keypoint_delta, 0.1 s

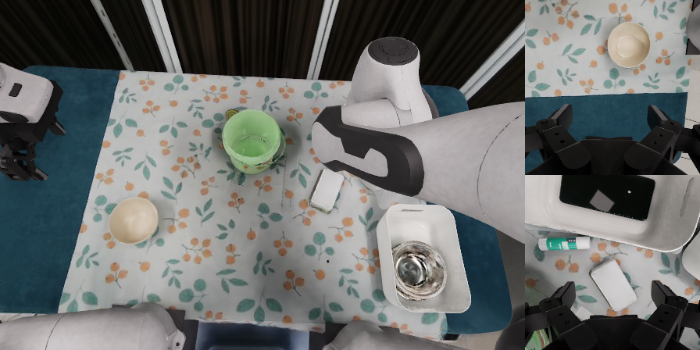R 225 691 333, 9 100 -3, 59 -8 -81, 85. L -376 550 261, -1 100 -5, -9 -5 -100, 85. Camera 838, 2 93 37, 100 -2 0

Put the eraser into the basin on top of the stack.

R492500476468497493510505519 L500500500500500496500500505
